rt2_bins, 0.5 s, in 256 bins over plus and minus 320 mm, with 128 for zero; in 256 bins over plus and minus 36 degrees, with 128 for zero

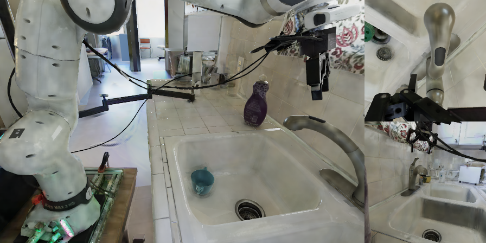R 711 64 268, 26 -24 -94, 69 72 1, 87. Camera 322 -408 433, 3 88 -47, 100 -2 3

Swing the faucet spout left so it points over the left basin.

0 128 128 128 128 128 128 0
